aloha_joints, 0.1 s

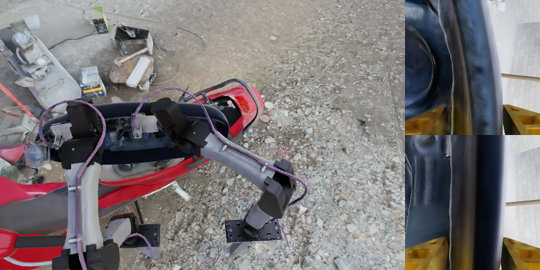R joints 53 89 87 -24 18 -62, 322 114 928, 76 50 -41, 51 -6 86, 38. L joints 7 59 75 -46 -19 -95, 297 322 948, 77 43 -47, 46 15 88, 41. Camera -171 -18 1530, 55 -4 -83, -5 -100 1
[0.126, 1.038, 1.316, -0.800, -0.336, -1.663, 0.44, 0.921, 1.545, 1.521, -0.423, 0.308, -1.081, 0.41]

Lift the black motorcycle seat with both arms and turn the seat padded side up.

[0.210, 1.047, 1.173, -0.497, -0.316, -1.801, 0.00, 0.832, 1.750, 1.664, -0.201, 0.142, -1.287, 0.00]
